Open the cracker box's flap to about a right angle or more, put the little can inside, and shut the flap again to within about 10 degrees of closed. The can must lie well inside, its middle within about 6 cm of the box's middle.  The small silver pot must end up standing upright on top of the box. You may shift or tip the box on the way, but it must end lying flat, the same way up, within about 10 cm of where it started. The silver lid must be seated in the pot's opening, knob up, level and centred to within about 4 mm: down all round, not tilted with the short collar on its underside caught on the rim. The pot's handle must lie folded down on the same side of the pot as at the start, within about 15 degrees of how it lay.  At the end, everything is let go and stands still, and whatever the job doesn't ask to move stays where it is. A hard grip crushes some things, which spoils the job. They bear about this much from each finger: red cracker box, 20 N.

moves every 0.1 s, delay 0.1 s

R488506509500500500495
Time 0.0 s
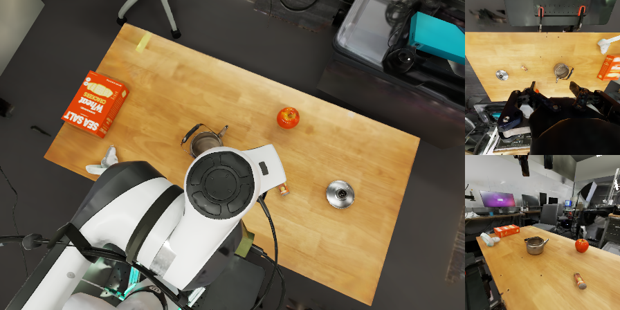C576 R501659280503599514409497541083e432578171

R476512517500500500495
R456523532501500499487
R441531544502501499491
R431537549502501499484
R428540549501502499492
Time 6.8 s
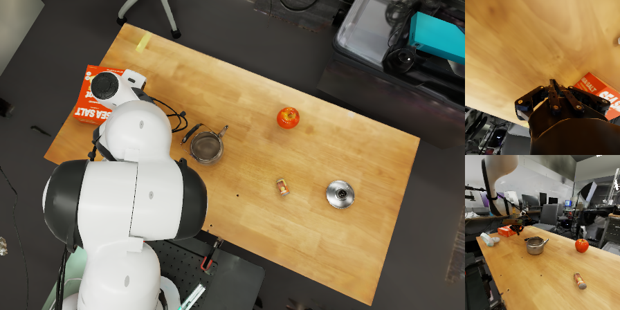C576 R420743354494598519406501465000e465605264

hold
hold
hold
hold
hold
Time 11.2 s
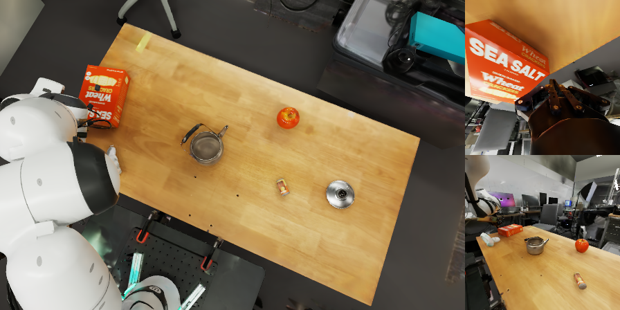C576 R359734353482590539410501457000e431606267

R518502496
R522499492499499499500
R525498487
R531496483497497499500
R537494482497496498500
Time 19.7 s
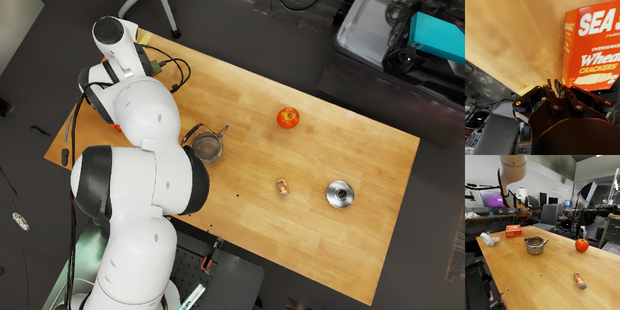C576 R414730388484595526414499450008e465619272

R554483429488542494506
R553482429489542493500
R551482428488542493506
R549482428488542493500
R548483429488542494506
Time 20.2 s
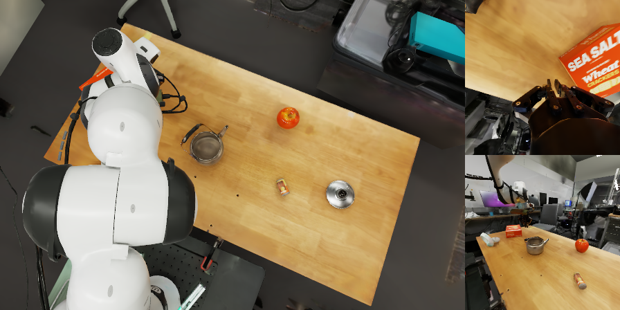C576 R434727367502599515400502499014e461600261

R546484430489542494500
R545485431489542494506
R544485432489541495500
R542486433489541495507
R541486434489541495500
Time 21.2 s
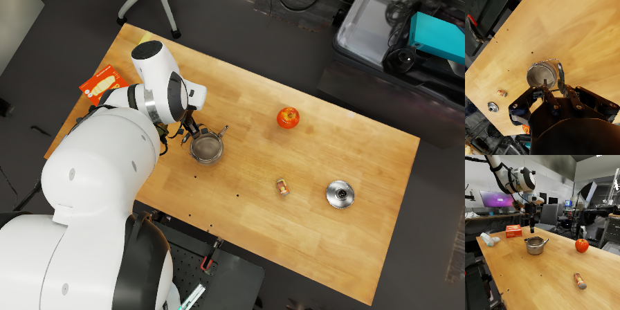C576 R472719324515596475451529582030e457584244

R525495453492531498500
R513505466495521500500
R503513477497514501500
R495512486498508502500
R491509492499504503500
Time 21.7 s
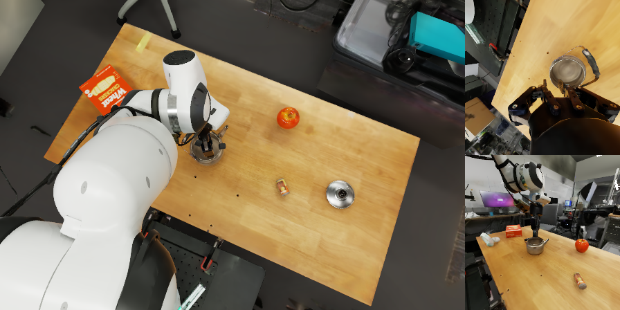C576 R483719311511592463480538590031e459583241

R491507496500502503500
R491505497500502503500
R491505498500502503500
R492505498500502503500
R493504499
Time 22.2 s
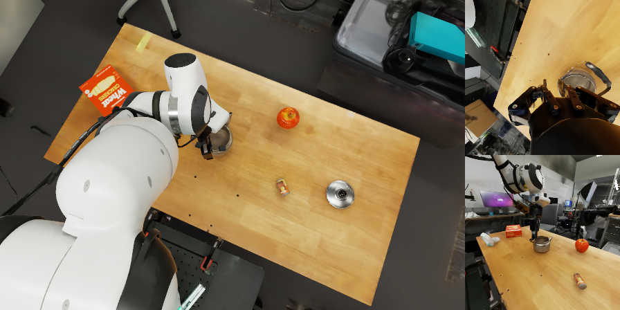C576 R483720309509592462482539590031e459583242

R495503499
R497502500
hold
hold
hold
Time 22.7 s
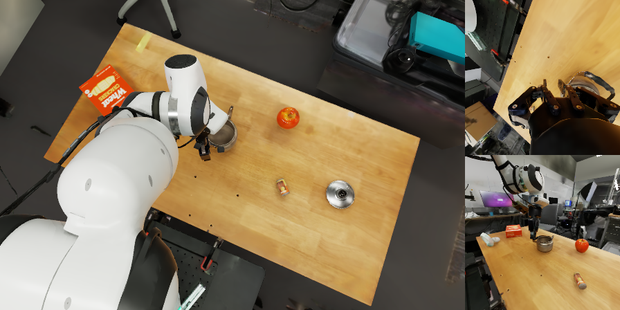C576 R481721309507592462482539590031e459583242

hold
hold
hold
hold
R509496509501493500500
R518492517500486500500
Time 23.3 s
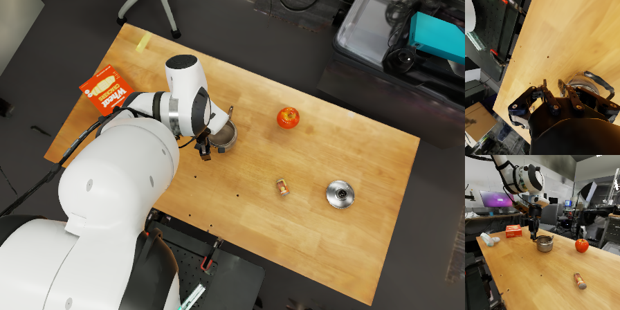C576 R481721309507592463482538591031e460583242

R531487527500478500500
R542483536500472499500
R541489534499474499500
R537496530498477499500
R526509520498485498500
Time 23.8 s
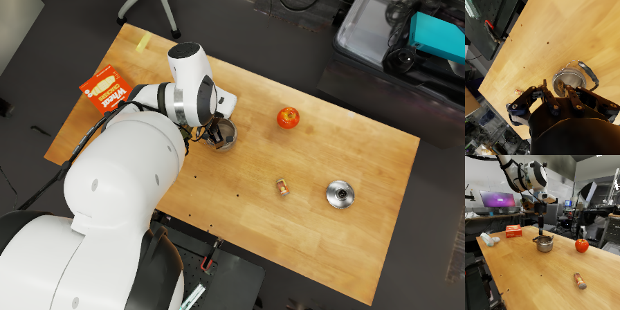C576 R490716318515594468459535584031e461584243

R518518513498490498500
R512516508498494498500
R510510506498496498500
R510503506499497498500
R510499506499497498500
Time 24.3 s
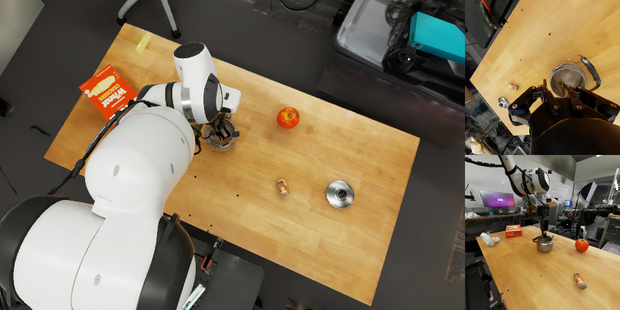C576 R493721321517593468452536580031e463588247

R509497505499497497500
R509498504499497497500
R507499503499498498500
R504500501
hold
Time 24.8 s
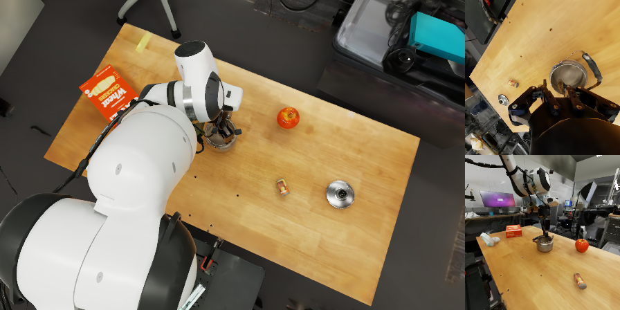C576 R495721322519593469451537579031e464588247

hold
hold
R499498499
R500498498
R500498498
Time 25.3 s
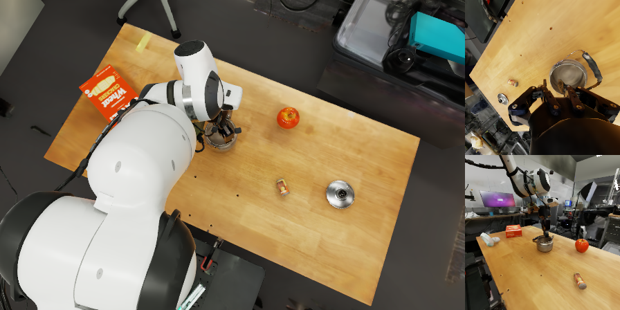C576 R496721323520593469450537578031e463589248

R500499498
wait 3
R502508497
R503517495
R505526492
R506533491
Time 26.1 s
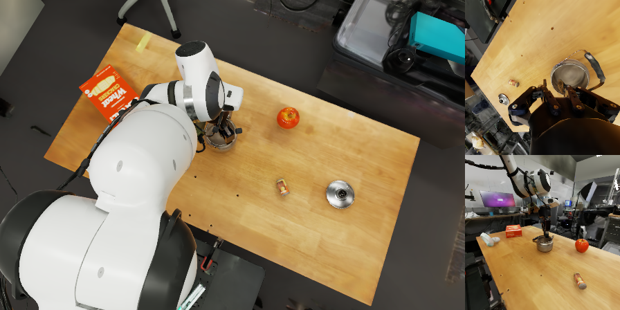C576 R497722322520592467450538578031e464589249

R505534493
R504532494
R502522497
R500513500503501499500
R498507502503501499500
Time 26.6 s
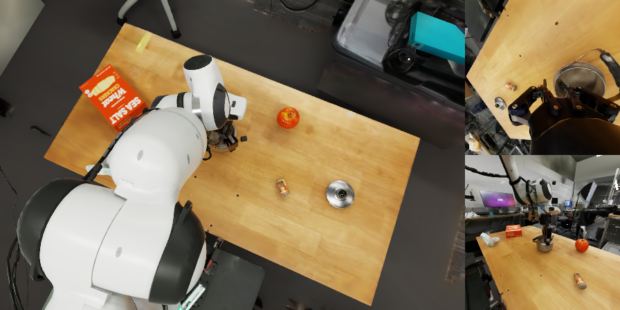C576 R499732318520592466449540576031e466592252

R498504502503501499500
R498503502503501499469
R498503502503501499469
R497503501503501499472
R498502500502501500481
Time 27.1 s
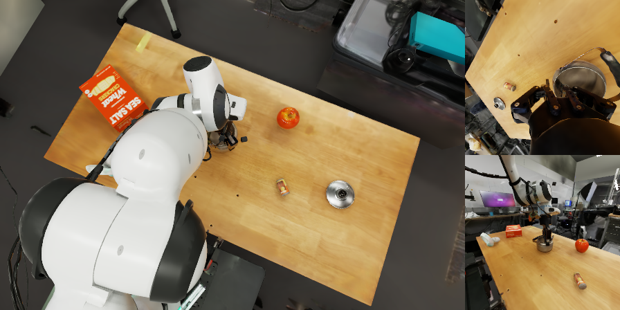C576 R499733319520592467450539577014e466593252

R498501499501501500491
R499500499501500500493
R499500499501500500493
R499501499500500500493
hold
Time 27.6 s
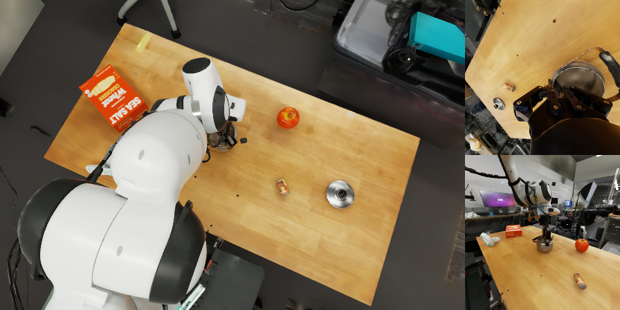C576 R499733319521593468450538578007e466592252

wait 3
R498485499
R498469499
R488452503500501501493
R478438506500503501493
R456441512499504501493
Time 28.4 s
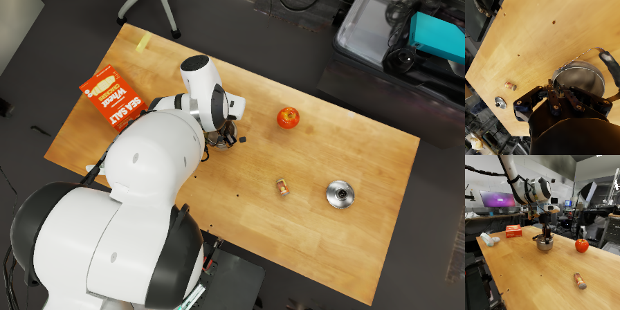C576 R498728320521593469451537579007e465591250

R439451518499506501493
R425466523498507501493
R419477527498509501493
R419483530498509501493
R420485532498510502493
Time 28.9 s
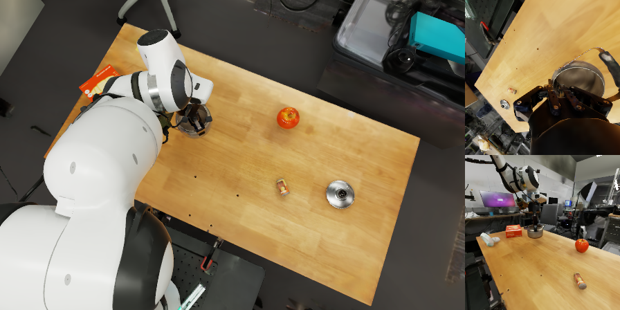C576 R473716327519593469457536582007e456586247

R421487534497510502493
R421488536497511502493
R420489537497511502493
R419490538497511503493
R418490538497510503493
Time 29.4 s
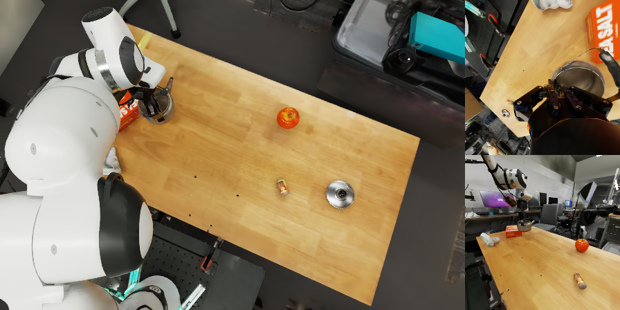C576 R443712337516593468466536587007e448591254

R418489538497510503493
R418489537497510503493
R417489537496511503493
R426491534496510503493
R435493531496508503493
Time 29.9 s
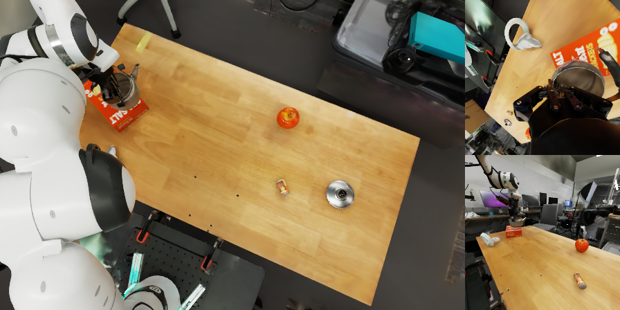C576 R412710348512594467476535590007e439601264

R455500524496506503493
R471505518496505503493
R485504512496504503493
R493499508496503503493
R496494505497502503493
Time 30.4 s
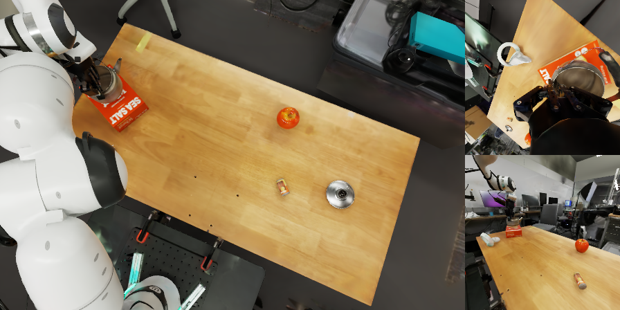C576 R398713354510593466481536591007e432611270

R496491503497501503493
R496490501497501503493
R496490501497501503493
R497492501498501503493
R499495502
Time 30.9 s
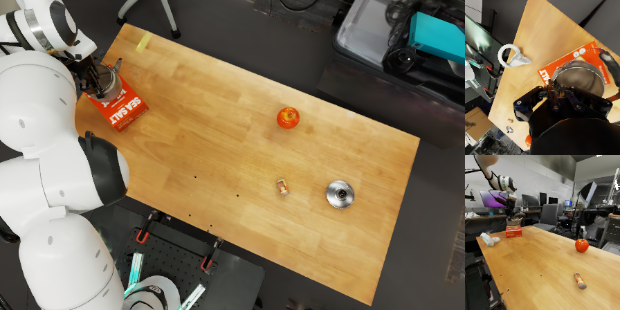C576 R397712354508593464482537591007e432613271

R500498501
hold
hold
hold
hold
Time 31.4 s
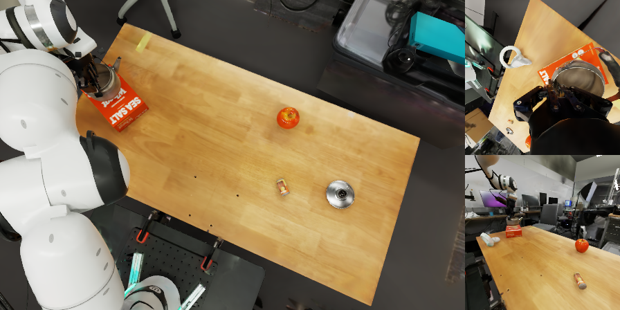C576 R397711355507593463482538591007e432614272

hold
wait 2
R500508500
R501516500
R500519500
R500520501
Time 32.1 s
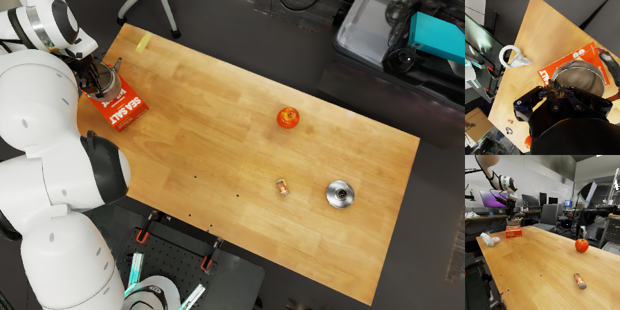C576 R397712355507592462482538591007e432614272

R499518502
R499515503
R498510503
R498507503
R498505503
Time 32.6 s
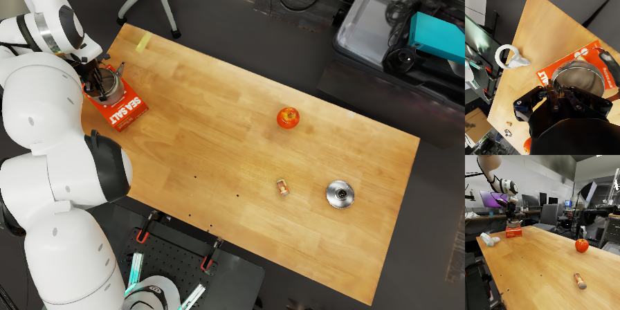C576 R398717354507592461482539590007e432617273

R499504503
R499503502
R500503500
R500502499
hold
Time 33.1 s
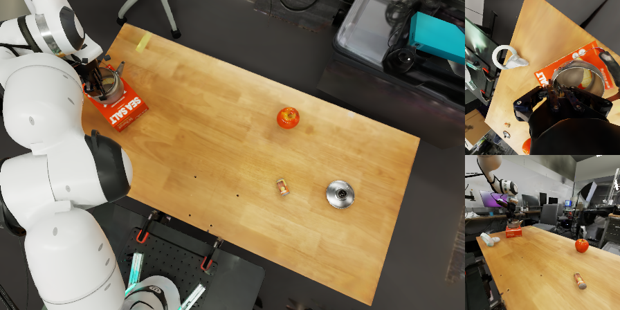C576 R397718355506593463482538591007e432617273

hold
hold
R501500499500499499523
R501500499500499499523
R501500499500499499523
R502500499500500499513
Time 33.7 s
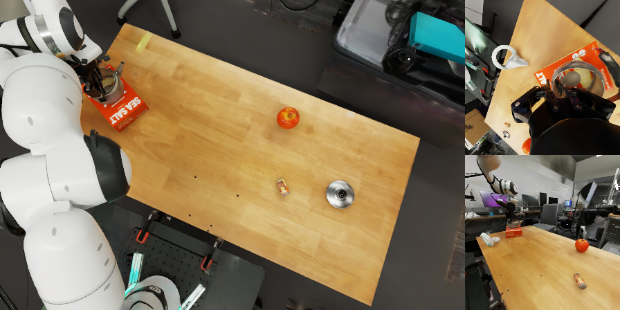C576 R397718355507593463481537591021e432617273

R503499500
R503498500
R502498500
R501498500
hold
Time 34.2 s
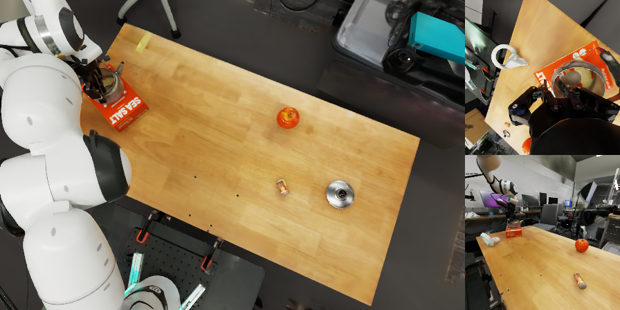C576 R397719355507593463481537591030e431617273

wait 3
R499487504
R498474509
R498462510
R498456509
R510466501499496501500
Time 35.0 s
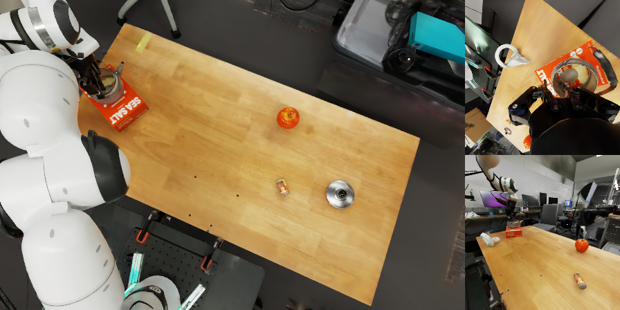C576 R397712357508593464482537591030e432615272

R523478493499493502500
R546492482499487503500
R566502472500483504500
R580507465501480506500
R586508459502479506500
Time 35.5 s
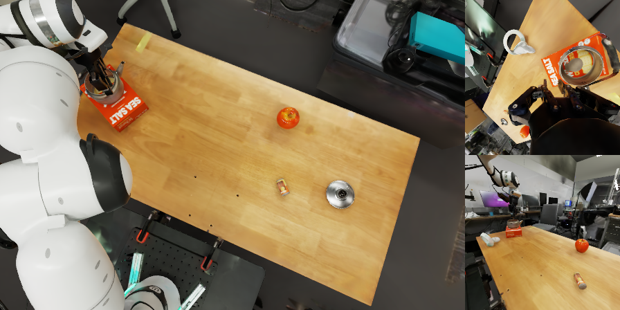C576 R407705356510593465472536589030e435609269

R587507454503478506500
R585506453503477506500
R582505453503476506505
R580504455504476506505
R579504457504476505500
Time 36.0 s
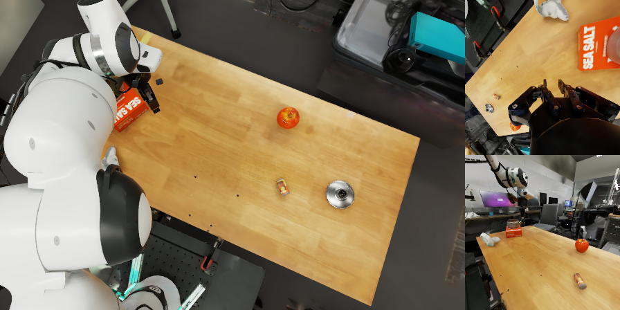C576 R444710342512595470445532577033e448591255

R579504459505476505500
R579504461505476506500
R579504463505476506500
R579504465504476506500
R579504467504476505500
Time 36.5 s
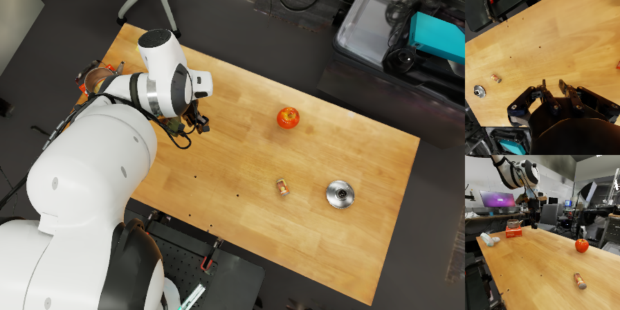C576 R477713326513596477423524559035e456583242

R579505469505476505500
R579505471505476505500
R580505472505476505505
R581504473504476505505
R581505474504476505500
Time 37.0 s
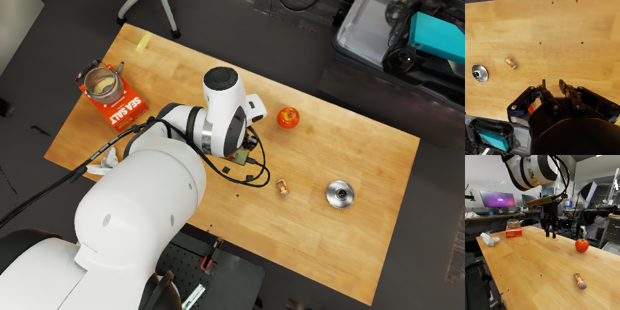C576 R506716313512598483409517538036e462580235

R581505476505476505500
R581508478505477506500
R582511479505477506500
R585512481505477506500
R588513484505477506500
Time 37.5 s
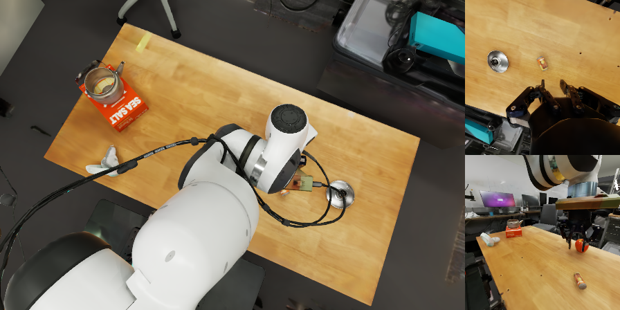C576 R539717296510599490401510507040e472582230

R590514485505477506500
R592515486505477506500
R590516487505478506500
R588516488504478507500
R576519493504481507505
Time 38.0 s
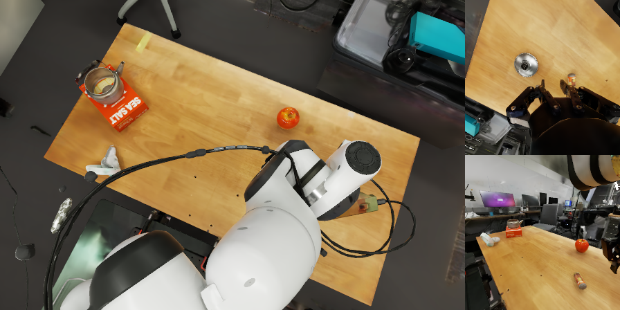C576 R571720283507600496402506479040e487588228

R565522498504484507505
R544527507504489506500
R528530513504493505500
R515524517504496504500
R509515517503498503500
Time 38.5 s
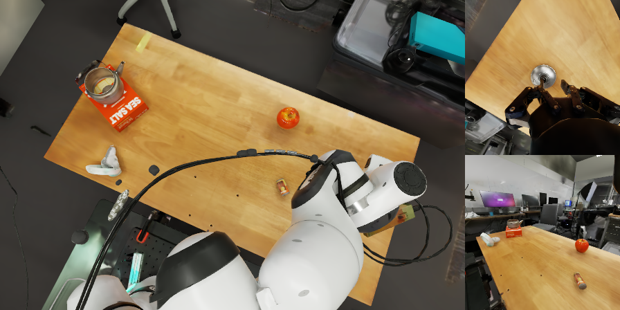C576 R588727277503600497407501464045e500598228

R508507516503499502500
R508502514503500502500
R507502512503500502500
R506503512503500502500
R505503510503500502500
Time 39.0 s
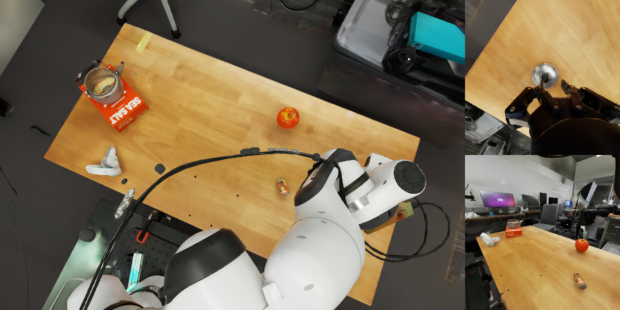C576 R589729279502600498407501463045e502601229

R505503506
R503502503
R502501501
hold
hold
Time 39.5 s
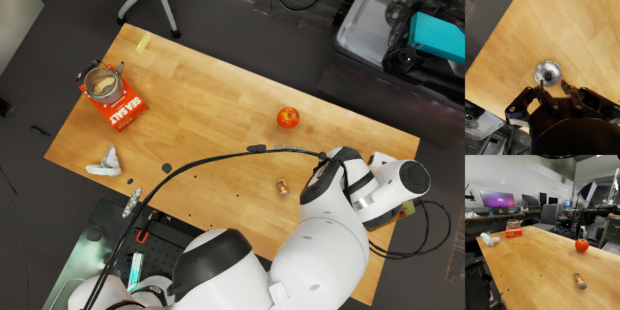C576 R591730281500600500407500463045e504603229

R498498500
R498498499
R498499499
R498499498
R498499498
R498499498
R498499498
R498499498
R498499498
R498499499
R499498499
R499498499
R499498499
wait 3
